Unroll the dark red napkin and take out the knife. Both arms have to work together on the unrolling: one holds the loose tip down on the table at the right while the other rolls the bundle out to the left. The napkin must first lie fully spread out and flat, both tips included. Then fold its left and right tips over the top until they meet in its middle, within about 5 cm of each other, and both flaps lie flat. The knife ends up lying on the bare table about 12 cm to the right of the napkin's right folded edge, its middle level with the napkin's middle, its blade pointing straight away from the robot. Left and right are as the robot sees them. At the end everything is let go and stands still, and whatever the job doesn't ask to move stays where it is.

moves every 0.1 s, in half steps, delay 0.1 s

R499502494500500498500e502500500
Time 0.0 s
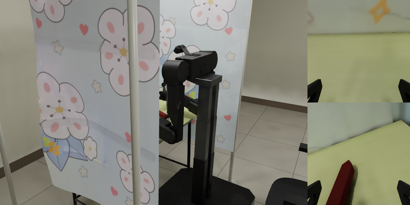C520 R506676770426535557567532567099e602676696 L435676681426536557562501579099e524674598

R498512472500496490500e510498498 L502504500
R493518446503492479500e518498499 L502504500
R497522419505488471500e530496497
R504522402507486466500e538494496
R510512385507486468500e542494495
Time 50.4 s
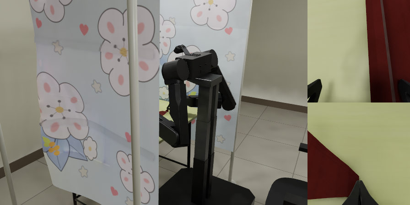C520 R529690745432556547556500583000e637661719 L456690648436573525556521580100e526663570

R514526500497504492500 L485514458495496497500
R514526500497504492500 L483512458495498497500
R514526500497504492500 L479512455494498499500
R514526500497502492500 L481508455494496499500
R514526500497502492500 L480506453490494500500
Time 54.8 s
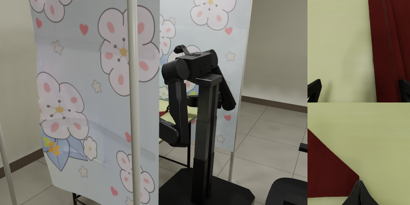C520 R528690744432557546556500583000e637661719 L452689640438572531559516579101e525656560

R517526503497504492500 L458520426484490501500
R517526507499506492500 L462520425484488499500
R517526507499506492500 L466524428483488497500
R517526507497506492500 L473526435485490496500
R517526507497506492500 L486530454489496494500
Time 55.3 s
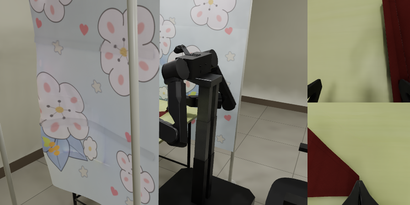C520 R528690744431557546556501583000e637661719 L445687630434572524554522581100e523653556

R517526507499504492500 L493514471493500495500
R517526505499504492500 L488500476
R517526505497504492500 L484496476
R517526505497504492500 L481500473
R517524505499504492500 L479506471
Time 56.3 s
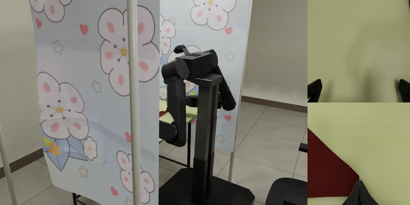C520 R528690744431556546556500583000e637661719 L441686620438576521554522581100e521647551

R517526505499504492500 L493466509503504506500
R517526503497504492500 L496492503
R517526503497504492500 L496496499
R517526503497504492500 L498496498
R517524503497504492500
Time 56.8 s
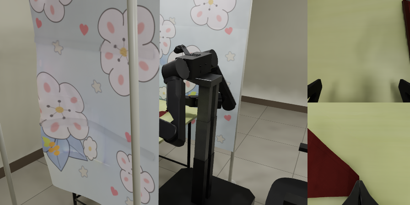C520 R528690744432556546556500583000e637661719 L441682620437574522555522581100e520645549

R517524505499504492500
R517524505499504492500
R517526503497504492500
R517526503497504492500
R517526503497504492500
R517526503497504492500 L514502526
R517524505499504492500 L531504552
R517524505499504492500 L538504573
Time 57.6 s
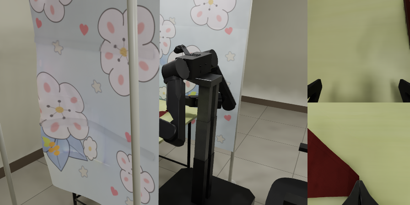C520 R528690744432556546556500583000e637661719 L443683621437575519554525580100e520647551

R517526503497504492500 L536500585506502501500
R517526503497504492500 L527494581507500503500
R517526503497504492500 L529496576508502501500
R517526503497504492500 L519496554
R517524503497504492500 L505508534
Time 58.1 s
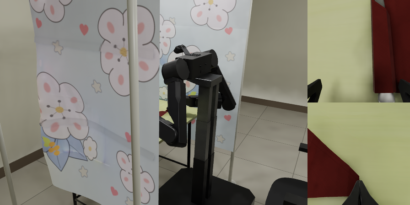C520 R528690744432556546556500583000e637661719 L452685636438576521556523580100e523655559

R517524505499504492500 L495518521
R517524505499504492500 L498528514
R515526504497504492500 L495524509
R515526504497504492500 L497520509
R517526503497504492500 L498520511
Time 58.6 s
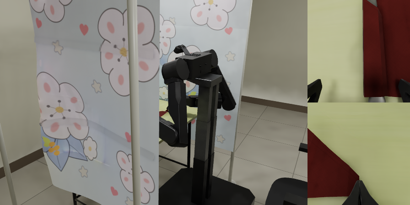C520 R528690744432556546556500583000e637661719 L452688637437574522556523580100e524657561

R515526504497504492500 L500524510
R515524504499504492500 L497524509
R517526503499504492500 L497522509
R515526504497504492500 L499522508
R515526504497504492500 L499516508
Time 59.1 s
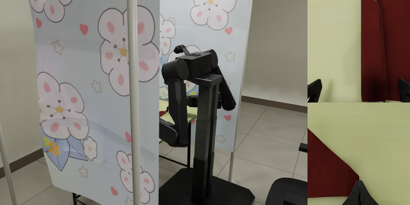C520 R529690744432556546556500583000e637661719 L452692638437575523556523580100e525657562

R515524504497504494500 L499512508
R515526504497504492500 L499508508
R515524504497504492500 L499510508
R515524504497504492500 L499508508
R515524504497504494500 L499508508
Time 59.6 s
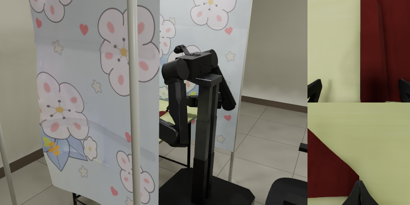C520 R529690744432556546556500583000e637661719 L452692638437574522555523580100e525658562

R515524504497504494500 L499508506
R515524504497504492500 L497508505
R514524502497504492500 L498508502
R514524502497504494500 L500506500
R514524502497502494500 L502506500
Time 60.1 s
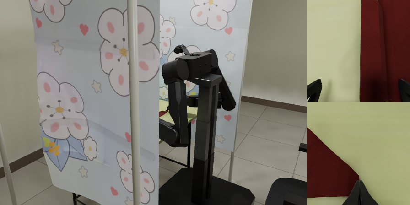C520 R529690745432556547557500582000e637661719 L452692639436574523555522581099e524659563

R514524502497502492500 L502506500
R514526502497504492500 L502506500
R514524502497504492500 L502506500
R514524502497504492500 L480502499
R514524502497502492500 L461498498
R514524502497502494500 L463498494
R514524502497502494500 L472498478
R514524502497504492500 L479500471
R514524502497504492500 L476498463
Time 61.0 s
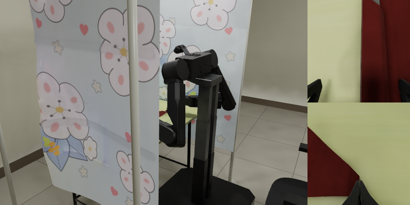C520 R529690745432556547557500582000e637661719 L448693641438575525557520579099e521659564

R514524502497502492500 L473498458494496503500
R514524500497502494500 L473490458494496503500
R514524502497502494500 L481480469
R514524502497502492500 L483472470
R514524502497504492500 L481466471
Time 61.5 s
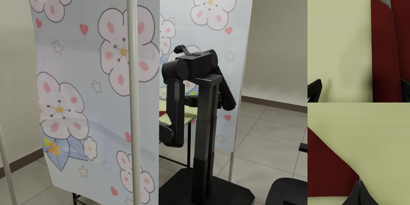C520 R529690745432556547557500582000e637661719 L444692636439576524557520580100e519656561

R514524502497502492500 L483468472499498506500
R514524500497502492500 L484474474497496507500
R514524502497502492500 L490484477497496505500
R514524502497502492500 L496488486
R514524502497504494500 L498490488
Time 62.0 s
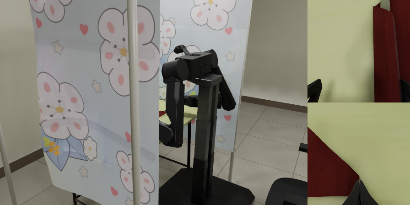C520 R529690745432556547557500582000e637661719 L443689635438575523555521581100e518655560

R514524502497502494500 L498490488
R514524502497502492500 L501492492
R514524502497504492500 L501492496
R514524500497502492500 L502494500
R512524500497502492500 L500494502
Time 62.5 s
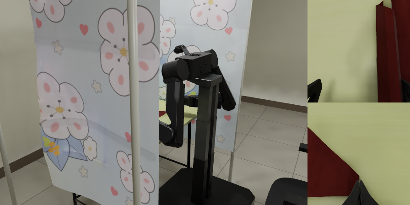C520 R529690745432556547557500582000e637661719 L442689633437575522555523580100e518655559

R514524502497502492500
R514524502499502492500
R514524502499502494500
R514524500497502492500
R514524500497502492500 L492500491
R514524500497502492500 L487500480
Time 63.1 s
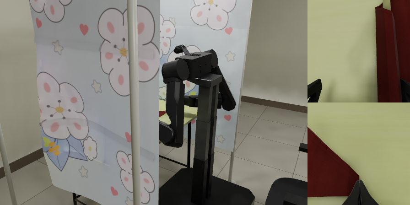C520 R529690745432556547557500582000e637661719 L442687632436574523555523581100e518654558

R514524502497502492500 L481504471
R514524500497502492500 L483512468
R514524500497502492500 L485522468
R514524500497502492500 L484524466
R514524500497502492500 L487520472
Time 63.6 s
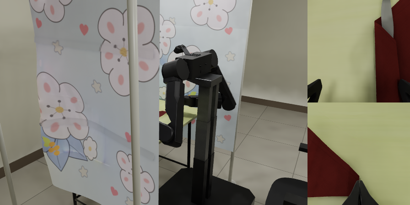C520 R529690745432556547557500582000e637661719 L437688627435573523555523580100e518650555

R514524502497502492500 L490514477
R514524500497502494500 L517482479
R514524502497502494500 L539450476
R514524500497502492500 L533454493
R514524500497504492500 L511474506
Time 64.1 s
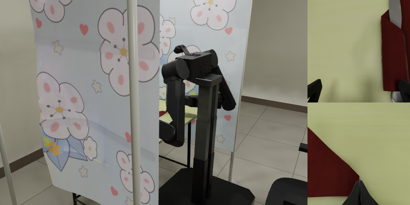C520 R529690745432556547557500582000e637661719 L442683622437574521555524580100e519647551

R514524500497502492500 L501496504
R514524500497502492500
R514524500499502492500
R514524500497502492500
R514524500497502492500
R514524500497502492500
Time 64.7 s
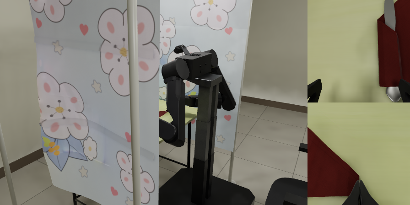C520 R529690745432556547557500582000e637661719 L442682623437574522555523580100e520648552

R512524500497502492500
R514524500497502492500
R514524500497502492500
R514524500499502492500
R514524500497502494500
R514524500497502492500
R514524500497502492500 L499508531
R512524500497502494500 L499514559
R514524500497502492500 L498514565
R514524500497502492500 L502526538
R514524500497502492500 L503540508
